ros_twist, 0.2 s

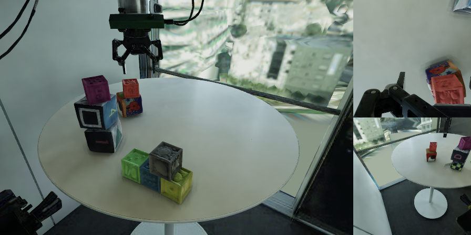R 618 50 187, 2 -1 -100, -67 74 -2, 88. Camera 160 -412 389, 72 49 -49, 58 -82 3

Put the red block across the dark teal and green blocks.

twist: {linear: {x: 0.046, y: 0.119, z: -0.002}, angular: {x: -0.01, y: -0.01, z: 0.25}}
gripper: {position: 0.088}
